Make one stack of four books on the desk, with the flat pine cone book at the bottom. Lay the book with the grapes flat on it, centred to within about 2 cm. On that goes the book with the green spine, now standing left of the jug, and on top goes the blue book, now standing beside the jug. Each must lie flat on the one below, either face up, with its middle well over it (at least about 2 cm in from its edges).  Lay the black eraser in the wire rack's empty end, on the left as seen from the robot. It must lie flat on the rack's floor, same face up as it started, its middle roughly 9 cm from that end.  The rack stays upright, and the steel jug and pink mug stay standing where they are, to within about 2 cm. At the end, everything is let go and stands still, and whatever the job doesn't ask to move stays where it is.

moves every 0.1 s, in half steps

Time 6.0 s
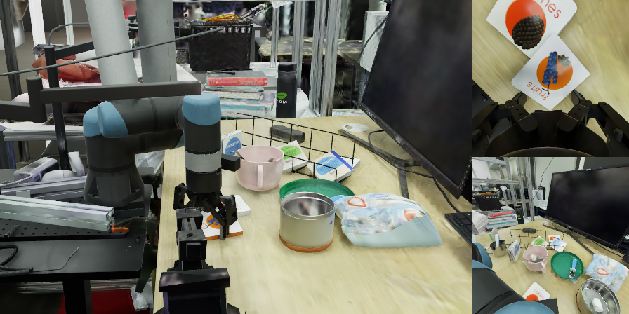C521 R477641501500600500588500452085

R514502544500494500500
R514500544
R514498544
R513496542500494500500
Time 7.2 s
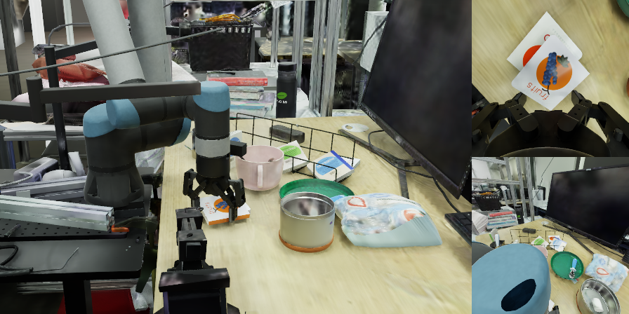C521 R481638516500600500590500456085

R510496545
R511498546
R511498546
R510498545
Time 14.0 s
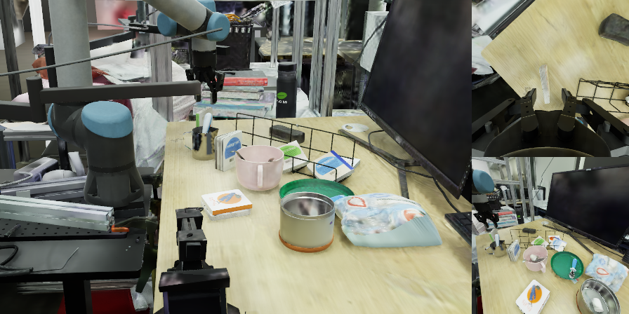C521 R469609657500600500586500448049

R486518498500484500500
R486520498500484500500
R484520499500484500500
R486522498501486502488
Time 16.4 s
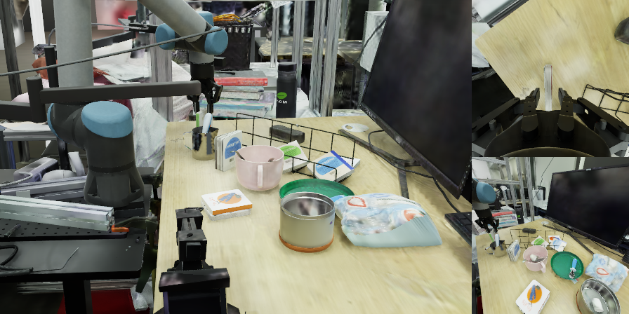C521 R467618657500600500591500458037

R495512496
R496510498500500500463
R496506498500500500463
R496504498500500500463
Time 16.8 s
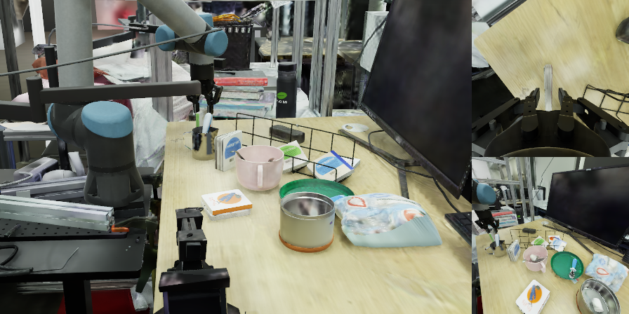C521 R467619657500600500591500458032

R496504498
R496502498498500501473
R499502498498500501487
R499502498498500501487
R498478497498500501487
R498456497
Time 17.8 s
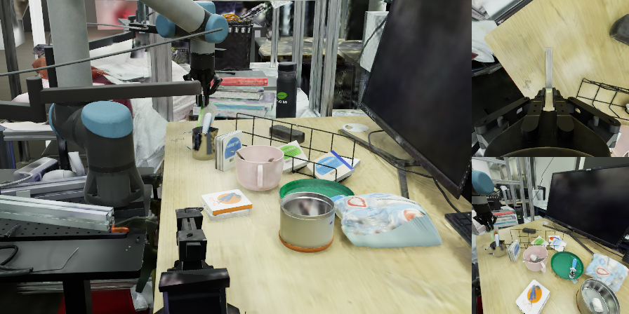C521 R467608653496600499592504460009

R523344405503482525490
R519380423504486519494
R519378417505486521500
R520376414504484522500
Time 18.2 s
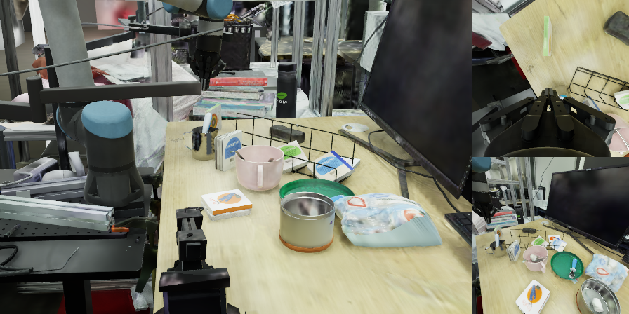C521 R469593643486599500593513467001

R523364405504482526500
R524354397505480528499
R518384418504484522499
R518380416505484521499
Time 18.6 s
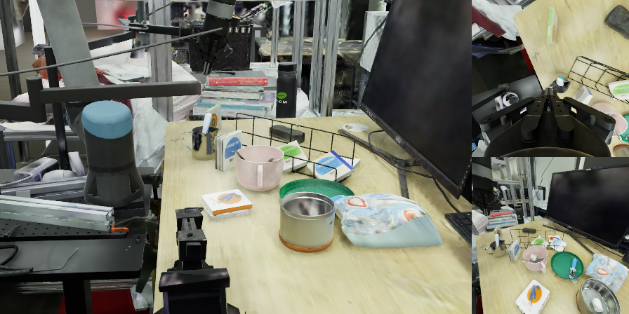C521 R472578632475597499594524474001

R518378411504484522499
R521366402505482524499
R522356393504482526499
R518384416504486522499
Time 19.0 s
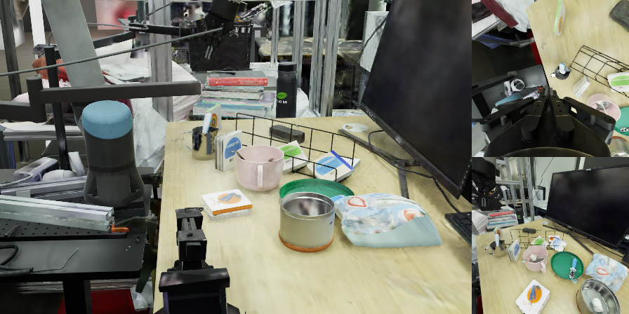C521 R474564621465594498592534481001

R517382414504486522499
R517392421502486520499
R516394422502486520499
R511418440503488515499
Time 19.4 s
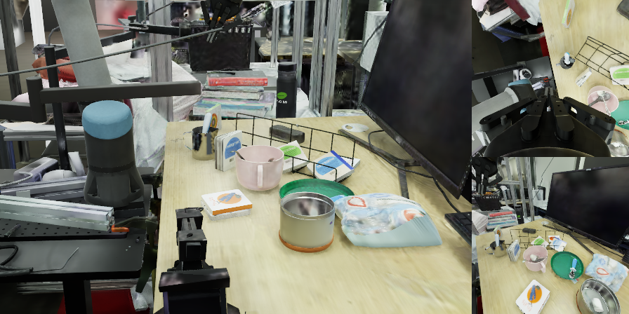C521 R476551611457590497590542487001

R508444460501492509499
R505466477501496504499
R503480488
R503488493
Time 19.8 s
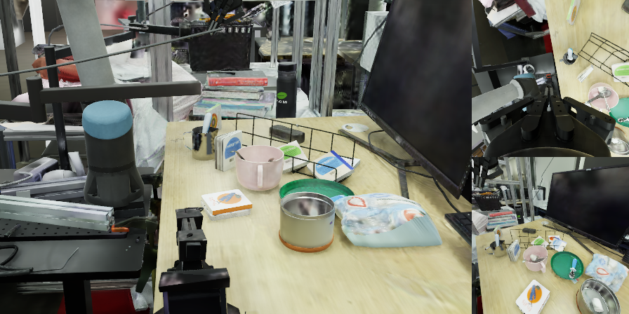C521 R476546608454589496589545489001

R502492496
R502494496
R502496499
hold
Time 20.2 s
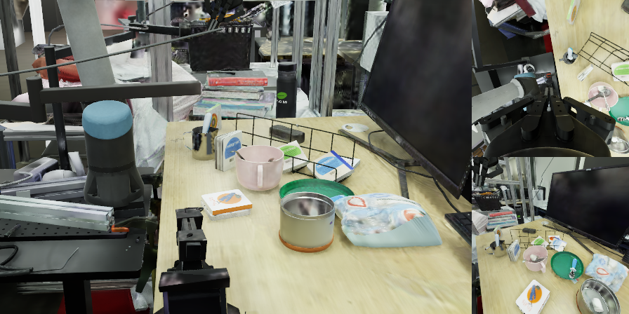C521 R477545607454589496589545489001

hold
hold
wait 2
R500502500500500500540
R500502500500500500540
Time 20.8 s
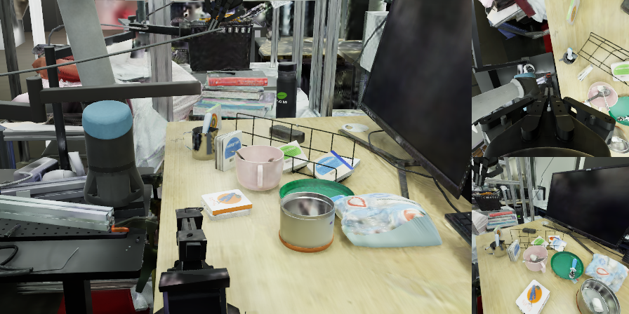C521 R477545607454589496589545489001

R500502500500500500540
R498502501500500500540
R498502501500500500539
R498502501500500500523
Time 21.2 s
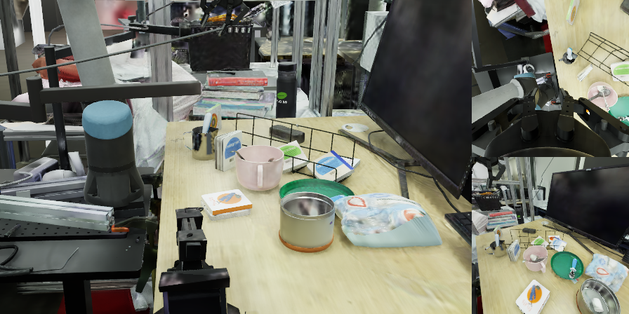C521 R477545607454589496589545489040

R498500501500500500509
R500500500500500500508
hold
hold
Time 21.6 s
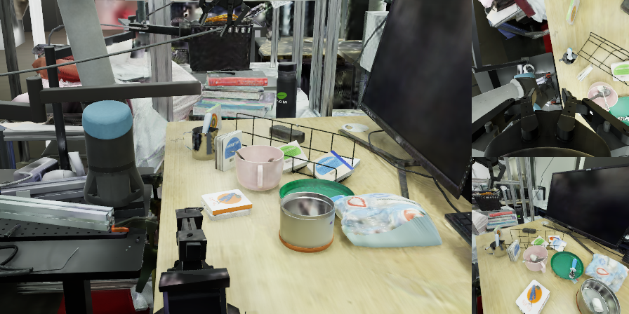C521 R477546607454589496589545489049

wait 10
R502504503
R512518516498502497500
R526540533495504493500
R541566557493506487500
R552594583490510483500
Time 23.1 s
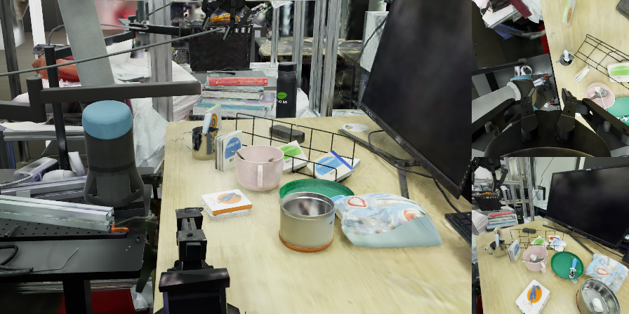C521 R480549611457590496590542487049

R558620611489512478500
R558642636490516473500
R549662657491518470500
R534674675494520467500
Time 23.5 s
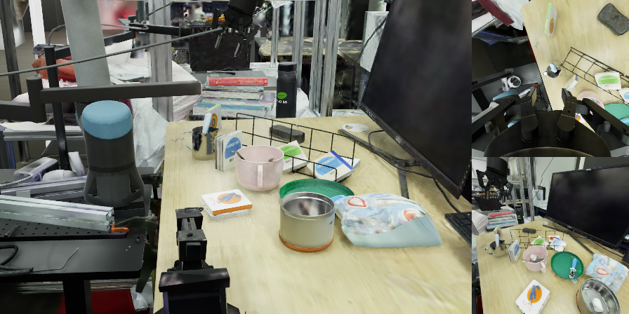C521 R486562623465594494592533481049

R515682686497522468500
R503642645498516477500
R486642645501518477500
R469640645504518478500
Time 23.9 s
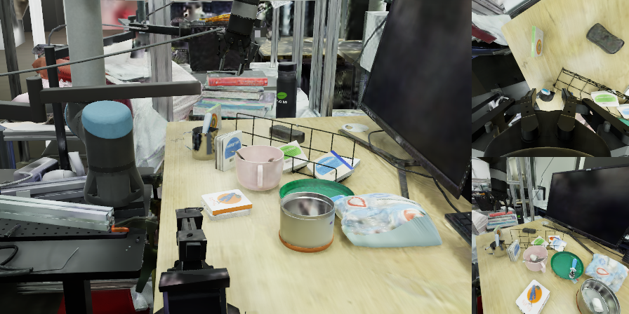C521 R488584645478597495594520473049

R453648651505520477500
R439648652508520477500
R431638641509518479500
R427622621510516483500
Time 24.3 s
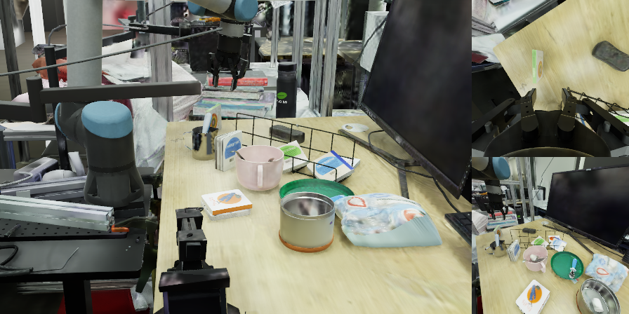C521 R483600663487599499593512465049

R434600597508514487500
R446574568507510493500
R463550544504508495500
R476532525
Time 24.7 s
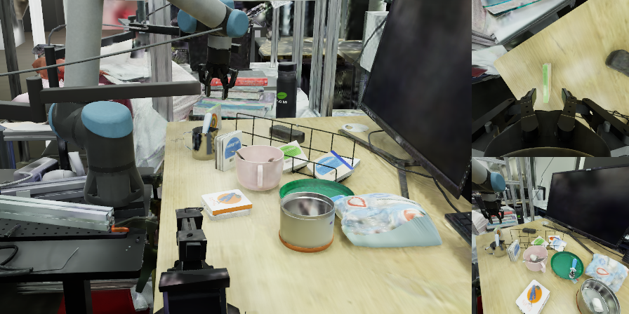C521 R477609672492600503592509462049

R487518512
R492512506
R494508502
R496506501
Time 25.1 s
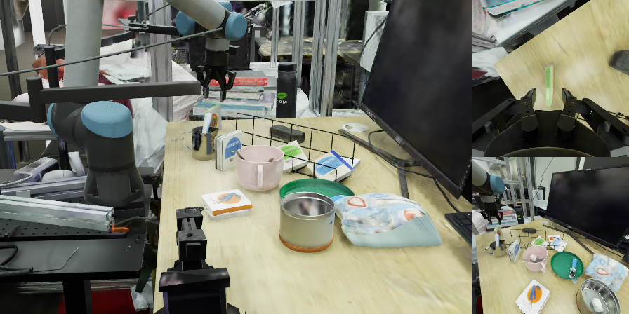C521 R475611674492600503591508460049

R497504500
hold
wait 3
R499508498500498500500
R497516500
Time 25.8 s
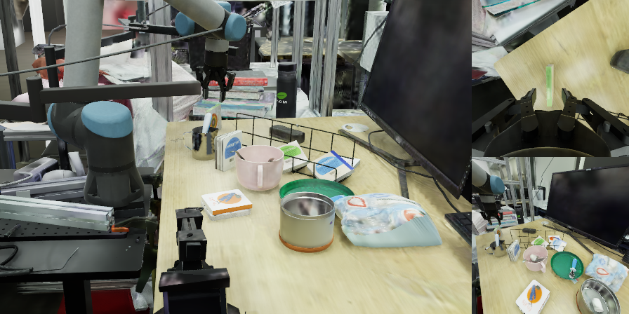C521 R475612674492600503591508460049

R497520500500496500500
R497524500500496500488
R496524501500496500488
R496524501500498500488
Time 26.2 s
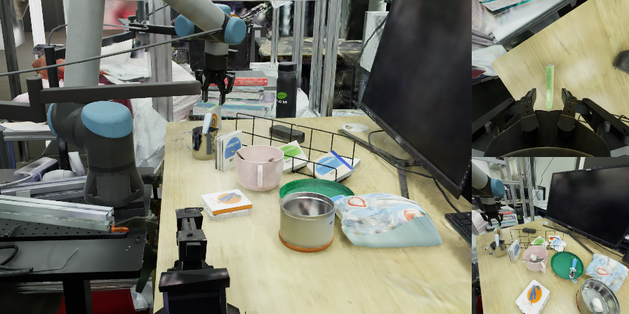C521 R474615673492600503592508462045

R496524501
R497522502
R498520501
R498518501
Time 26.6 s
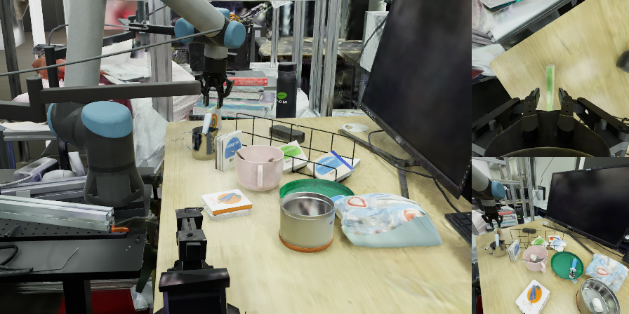C521 R474617674492600503592508462037

R498516501
R498514501
R498514501
R498512501
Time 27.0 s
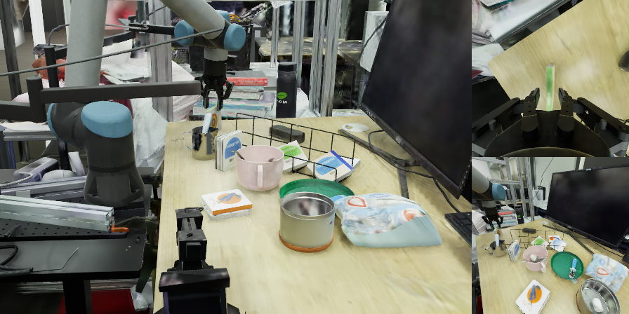C521 R474619674492600503592508462037

R498510501
R498510501
R498508501
R500508500
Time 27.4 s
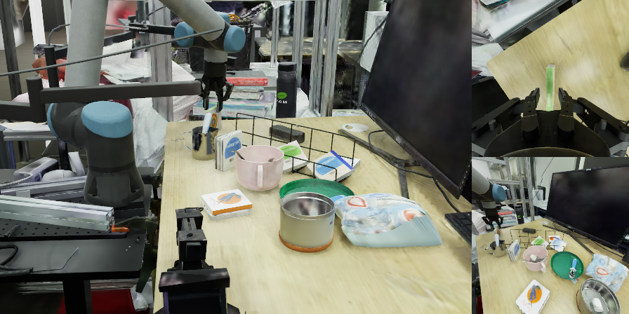C521 R474620674492600503592508462037

R500508500
R500508500
R500508500
R498508501
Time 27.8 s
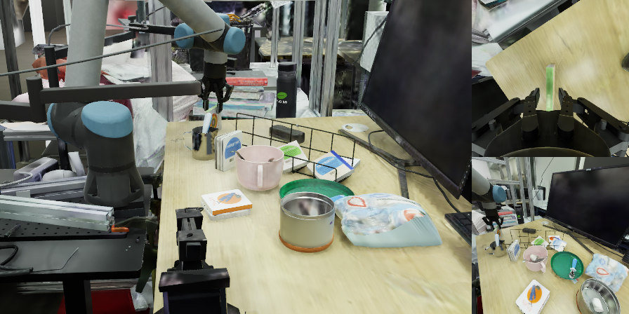C521 R473621674492600503592508462037

R498510501
R500510503
R500508503
R501506502500498500463
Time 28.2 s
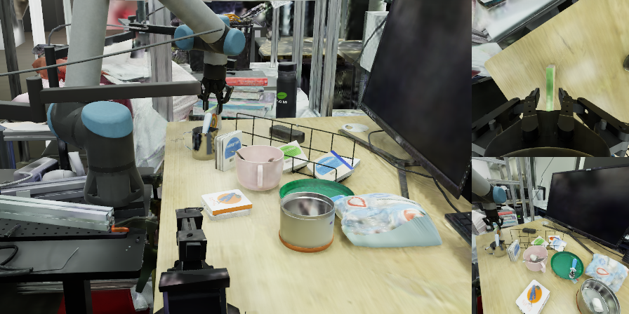C521 R473622674492600503592508462037

R500502500500498500463
R500502500500500500463
hold
R500500500500500500473
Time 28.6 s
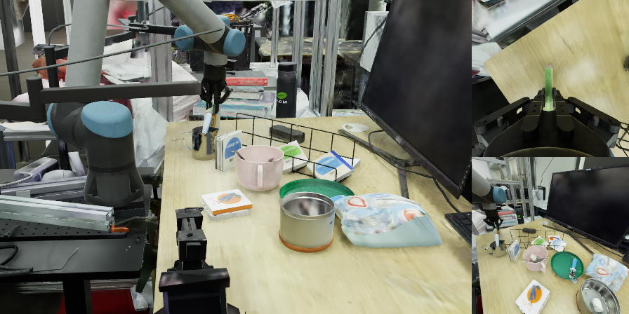C521 R473623674492600503592508462013

R500500500500500500487
R500500500500500500488
R500474500500500500488
R500448500
R500402500
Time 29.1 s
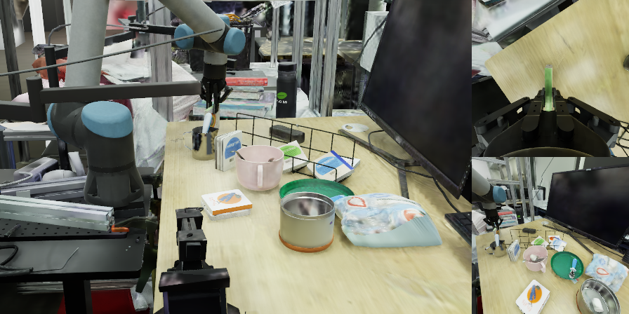C521 R473621673492600502592509462012

R501360502
R506342471502496506490
R510334441504492512490
R508370443504492512490
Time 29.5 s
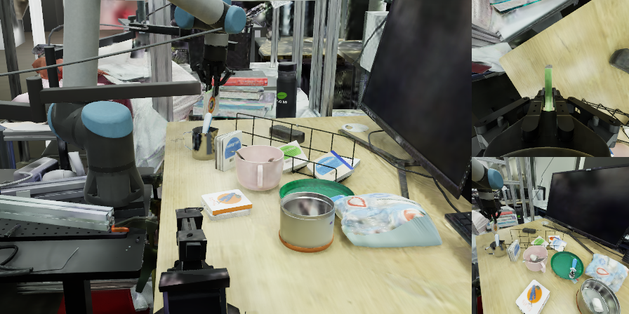C521 R473605671489599502593511464012

R512382413506488518490
R514390392506486523490
R517388370505484528490
R515410391506486523490
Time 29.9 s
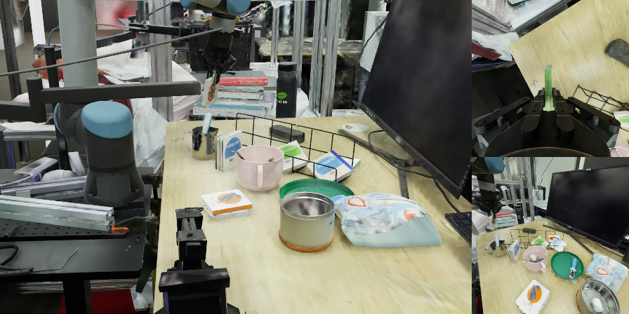C521 R475592659480598503593520469012

R515406384506486525490
R516404375507484527490
R517394360507482530490
R515414386506486523490
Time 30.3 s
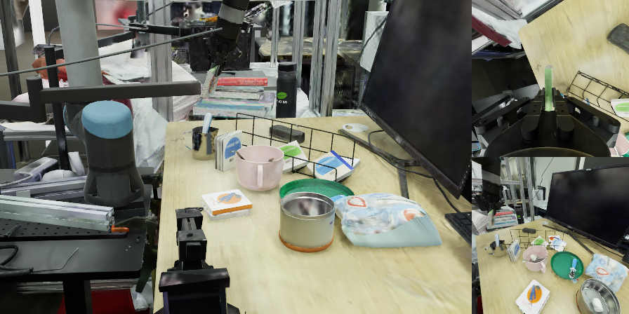C521 R477582644468595502592532476012

R514408379506486525490
R514404375506484525490
R516394361505482528490
R513414387505486524490
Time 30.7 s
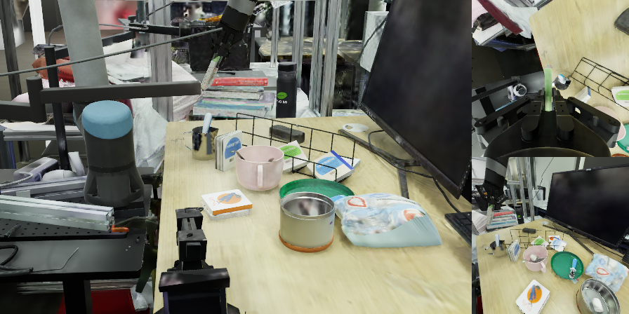C521 R479571629457590502589542482012

R514410379505486524490
R513414387505486524490
R513414387505486524490
R510434414504490517490
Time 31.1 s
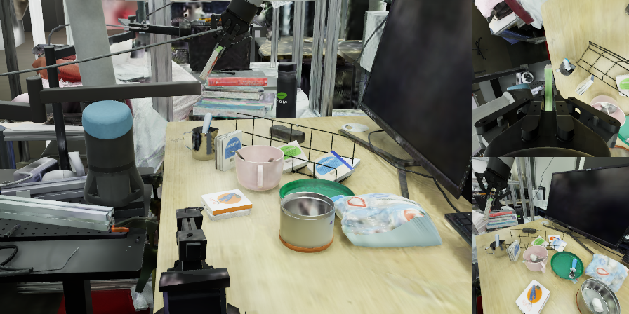C521 R480562615448585500585552488012

R507454441503494510490
R504472465502496506490
R503484483
R503490490
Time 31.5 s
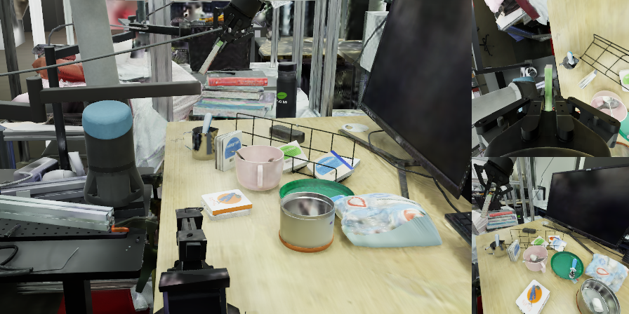C521 R481558609445583500583555491012

R502492496
R503494498
hold
hold
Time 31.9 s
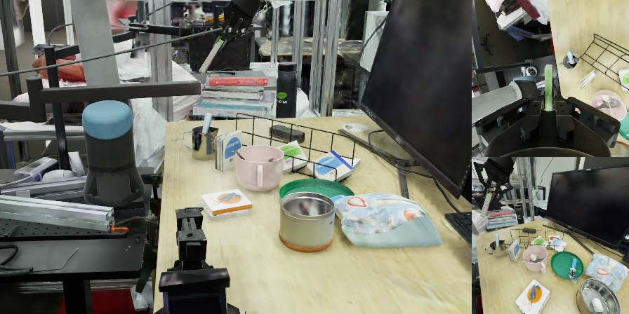C521 R481557609445583500583555491012

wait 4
R512518482
R546558430496494505490
R583616352495490513490
R605674262493482525490
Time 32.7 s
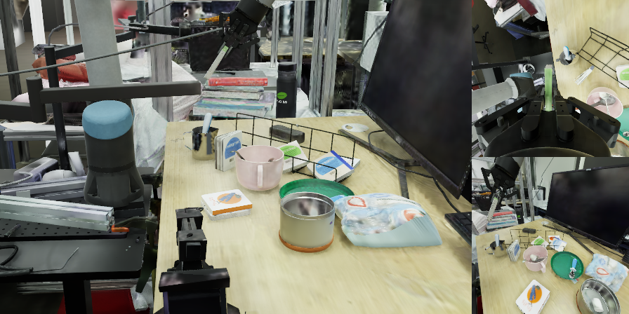C521 R484561605444583499583556492012

R587652288494484522490
R557616336496488518490
R538636296500486524490
R515662246504482534490
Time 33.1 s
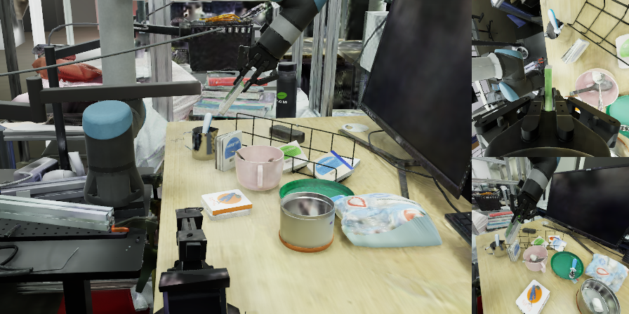C521 R495578580438578493578562495012

R506640279505484531490
R478652253510484537490
R472610321508488529490
R456608322511488529490
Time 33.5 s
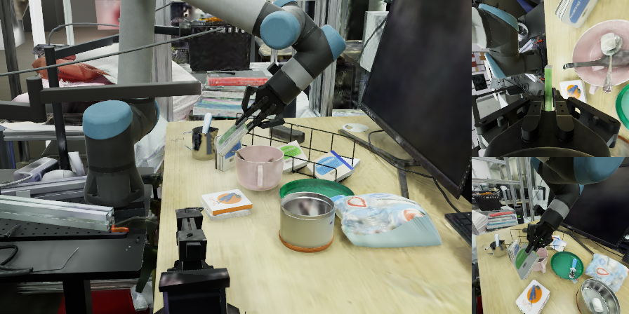C521 R496597549427568490568573502012

R454588356512490523490
R463564396510494517490
R472540434507496513490
R483522466503498508490
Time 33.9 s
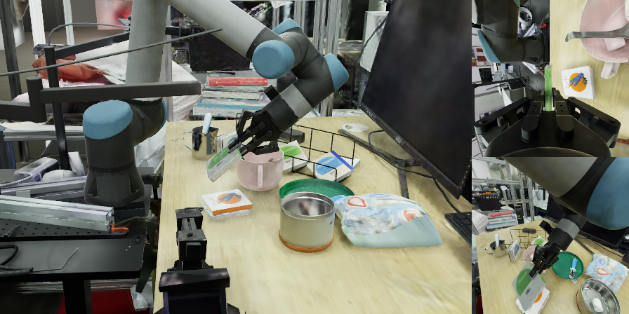C521 R492606535423563490562578507012

R488512484
R493506493
R493504497
R496502501
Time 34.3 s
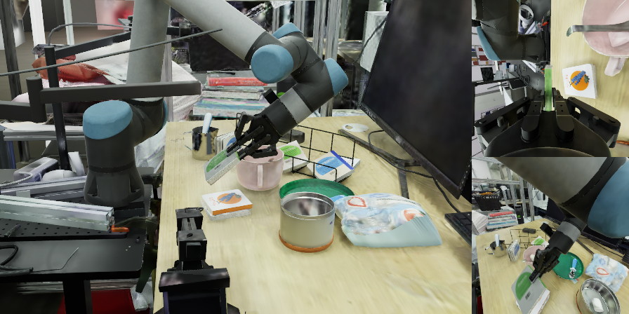C521 R491607533422562490561579507012

hold
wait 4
R501510502
R501520502
R500530500
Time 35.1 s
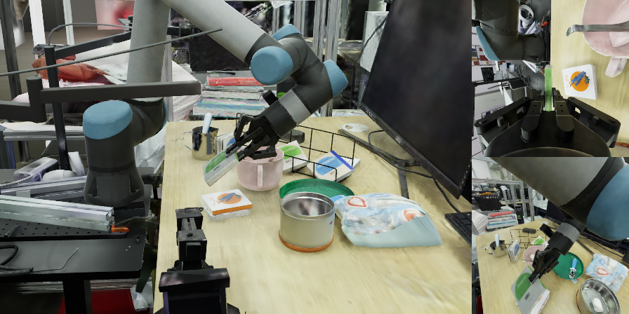C521 R490608534422561490561579508012

R500536500
R502540499
R502542499
R502542499
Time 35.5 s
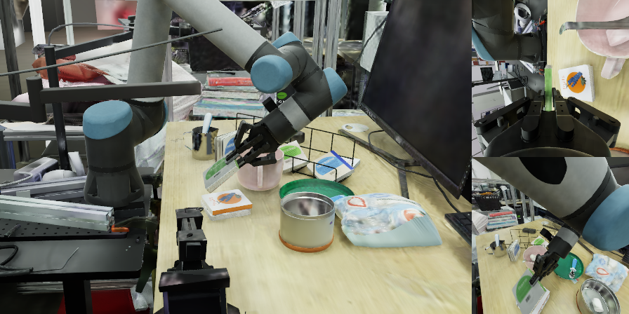C521 R490612534422561490561579508012

R500542500
R500542500
R500542500
R500542500
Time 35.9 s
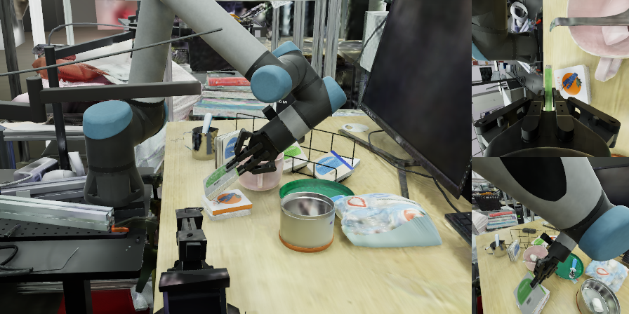C521 R490617534422561490561579508012

R500542500
R502530499502500499514
R502520499502500499514
R503512500500500500527
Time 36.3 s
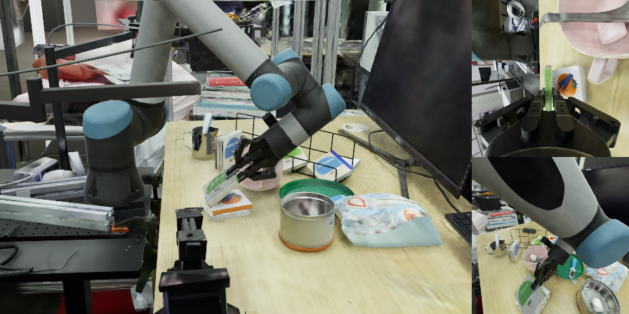C521 R490621534422561490561579508014

R503508500500500500527
R507510500500500500537
R510514500500500500526
R518518502500500500518
